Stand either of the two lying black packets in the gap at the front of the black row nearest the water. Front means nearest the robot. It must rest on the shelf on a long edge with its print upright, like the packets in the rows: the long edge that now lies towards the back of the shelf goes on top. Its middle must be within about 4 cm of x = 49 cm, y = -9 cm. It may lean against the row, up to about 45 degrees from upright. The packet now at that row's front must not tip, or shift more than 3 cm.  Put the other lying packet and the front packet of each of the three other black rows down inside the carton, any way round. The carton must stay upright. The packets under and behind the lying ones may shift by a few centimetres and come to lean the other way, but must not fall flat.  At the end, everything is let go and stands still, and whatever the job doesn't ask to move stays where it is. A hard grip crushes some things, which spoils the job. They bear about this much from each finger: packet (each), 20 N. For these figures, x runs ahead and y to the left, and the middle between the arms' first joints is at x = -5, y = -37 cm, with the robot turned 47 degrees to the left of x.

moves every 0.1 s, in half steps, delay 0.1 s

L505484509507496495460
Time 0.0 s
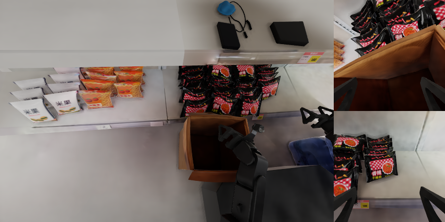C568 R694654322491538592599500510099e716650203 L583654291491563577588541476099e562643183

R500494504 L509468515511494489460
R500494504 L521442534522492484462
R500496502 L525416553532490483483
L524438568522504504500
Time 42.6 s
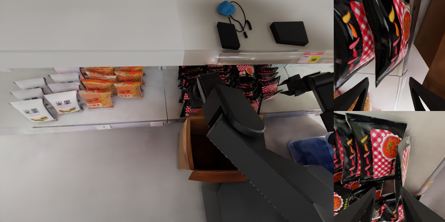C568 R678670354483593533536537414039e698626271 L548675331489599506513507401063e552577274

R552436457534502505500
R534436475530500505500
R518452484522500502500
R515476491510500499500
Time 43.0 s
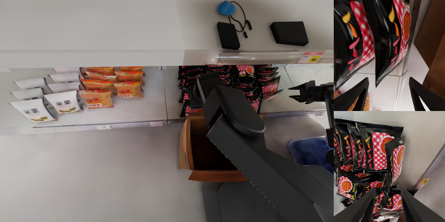C568 R683661348479585547533552421039e704636259 L548675331489599506513507401063e552577274

R515492493
R517508490
R517508492
R515508491
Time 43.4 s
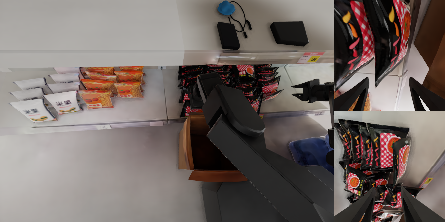C568 R683659348479585549533553422039e705636259 L548675331489599506513507401063e552577274

R513504495
R504500498
hold
hold
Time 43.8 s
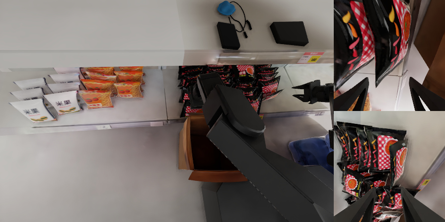C568 R685660347480585549533553422039e706636258 L548675331489599506513507401063e552577274

hold
L498510498
L498520496500496500500
L496534496
L503544494
L508544501
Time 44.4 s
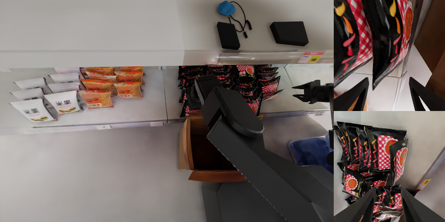C568 R685660347480585549533553422039e706636258 L547679331490599506516507402063e554580275

L504544500
L498536500
L496528498
L496514500500500504495
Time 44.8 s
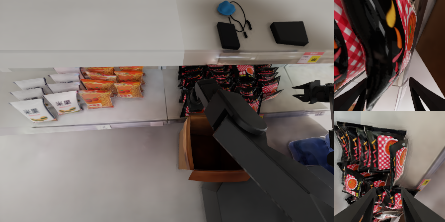C568 R685660347480585549533553422039e706636258 L548686331490599505516507401063e559585277

L498506500500500504495
L502502500500500502493
L502502500500500502493
L504502500500500500493
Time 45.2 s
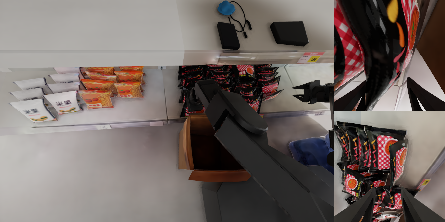C568 R685660347480585549533553422039e706637258 L547686331488599505516507402052e561585277

L504502500500502500493
L504500500500502500493
L504500500500500500493
L504498498498500500493
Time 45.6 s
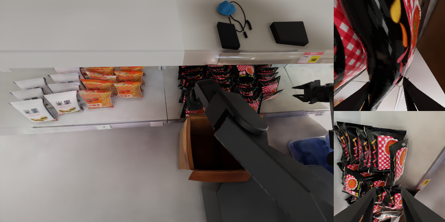C568 R685660347480585549533553422039e706637258 L547686331488599505516507402041e561585277

L504496500500500500493
L504490502500502500493
L502486500500502498493
L504484498500502498493
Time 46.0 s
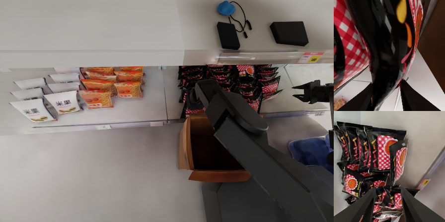C568 R685660347480585549533553422039e706637258 L548686331487599505516507401032e560585277

L506480501500500496493
L498480502500500496493
L496478504500500498493
L496478504502498500493
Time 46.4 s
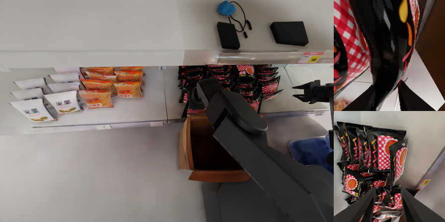C568 R685660347480585549533553422039e706637258 L549684331488599505515506401027e558584276

L494480503502498498495
L494476503504500496495
L493468507508500499507
L495448512516498498500
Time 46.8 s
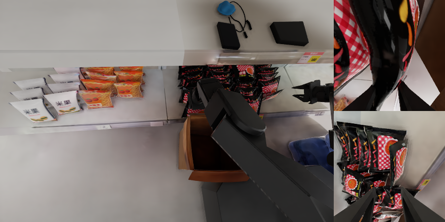C568 R685660347480585549533553422039e706637258 L549682331487599506515508401027e553581274

L497434514524500498500
L503418512532502497500
L513410511536504497500
L523410510542506498500
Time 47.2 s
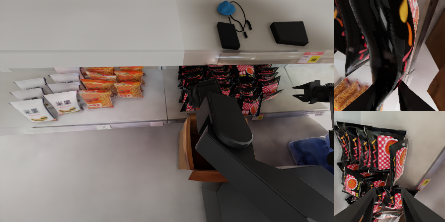C568 R685660347480585549533553422039e706637258 L546669333484595526517529406027e539575265

L527410515548506498500
L526428506538506498500
L518448498528506499500
L512470499516504499500
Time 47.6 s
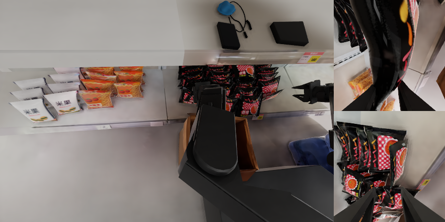C568 R685660347480585549533553422039e706637258 L549656337483585551514553416027e529571256

L505488492
L498492498
L496490502
L496488502
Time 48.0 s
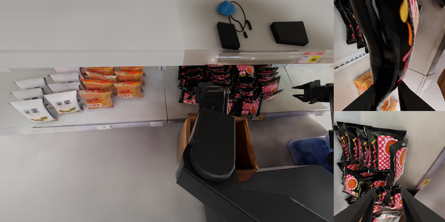C568 R685660347480585549533553422039e706637258 L550655336485583554513556418027e528571254

L496490500
L496494500
hold
hold
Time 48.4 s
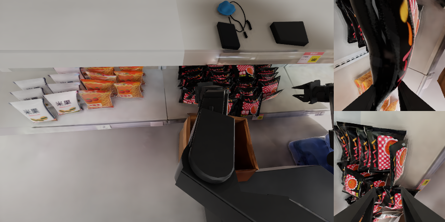C568 R685660347480585549533553422039e706637258 L550654336485583554514556418026e526570252

hold
L502484496502506498500
L505470492504510496500
L506434482509522493500
L512402477513532491500
L516388453509528491500
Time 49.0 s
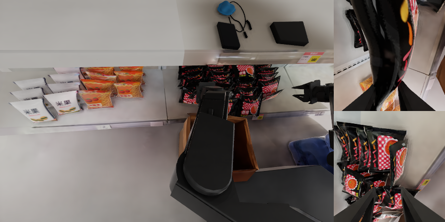C568 R685660347480585549533553422039e706637258 L551644332497580560505560420026e522566245

L526398434505524492500
L539420407496514498500
L545436388488504501500
L549460386480504504500
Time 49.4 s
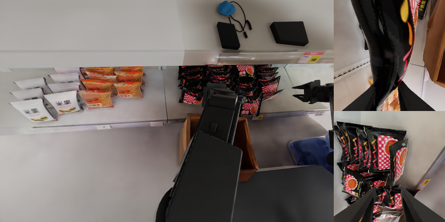C568 R685660347480585549533553422039e706637258 L555627315502582557501557418026e515557231

L542478391473502506500
L535510409461502508500
L526538418449502509500
L518568437449500511500
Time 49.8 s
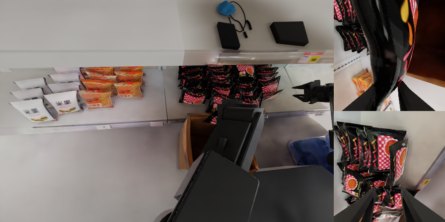C568 R685660347480585549533553422039e706637258 L560627293497595531501532405026e513555228

L518584455453502510500
L508610475465500507500
L498634484477498506500
L495648489486498505506
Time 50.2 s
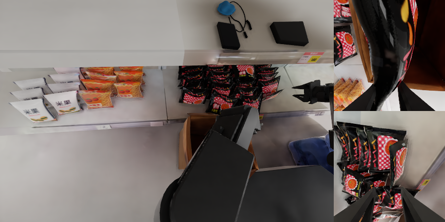C568 R685660347480585549533553422039e706637258 L563646287493599510500510401026e518560238

L496648498492500503500
L496648498492498501500
L494650497494498503500
L492652497493498505500
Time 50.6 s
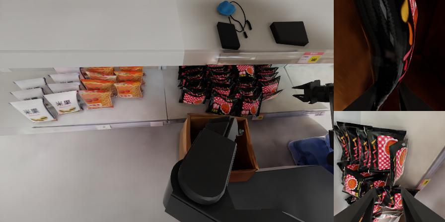C568 R685660347480585549533553422039e706637258 L563674289494599510500510400026e524574247

L492652495493500505500
L490638497495500506500
L488624497495498506500
L486596497495498506500
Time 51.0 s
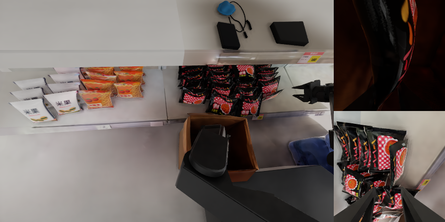C568 R685660347480585549533553422039e706637258 L564700289494599509499509400026e533589254

L488576497495498506500
L490552497
L492538495
L494522495
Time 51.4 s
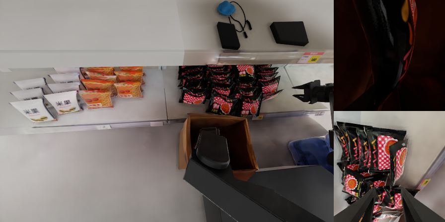C568 R685660347480585549533553422039e706637258 L563710289493599508501508400026e538596256

L496514496
L500510496
L503510494
L503510494
